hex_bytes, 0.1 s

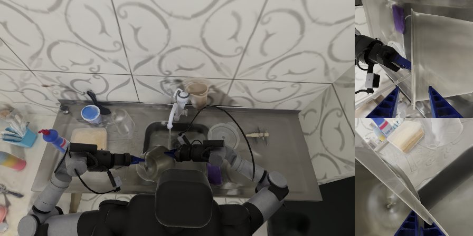R -40 1007 339, -91 37 19, 38 54 75, 4. L -151 902 257, 79 61 10, -61 79 2, 40. Camera 1128, 2 88 48, 100 -2 0

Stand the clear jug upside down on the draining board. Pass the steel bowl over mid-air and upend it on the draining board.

800800800800800800FFF7FD7FD8168008008009C3
